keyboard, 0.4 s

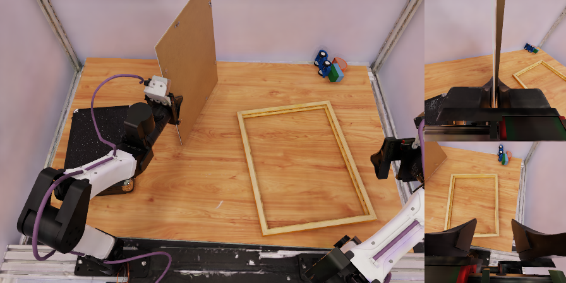R 418 688 371, -8 50 86, 100 -1 10, 89. L -110 739 592, 39 4 92, 92 -7 -39, 6. Camera 950, -1 86 52, 100 2 0

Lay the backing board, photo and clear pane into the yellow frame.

L> d3 r14 s1 l3 x6
